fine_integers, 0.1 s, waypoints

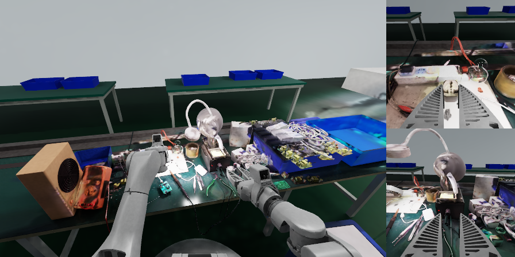R 369 -150 116, 91 24 -34, 25 -97 0, 39. L 538 199 66, 78 15 -60, 19 -98 0, 33. Base. Camera -120 24 614, 86 0 -50, 0 -100 0
36927,-15000,11573,-24392,-3186,-17122,3939,53839,19919,6562,-27228,-2622,-13589,3286,0,0,0

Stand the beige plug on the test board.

36950,-15032,11527,-24480,-3069,-17062,3901,51951,18330,4916,-27232,-2704,-13508,2234,-25,-39,6
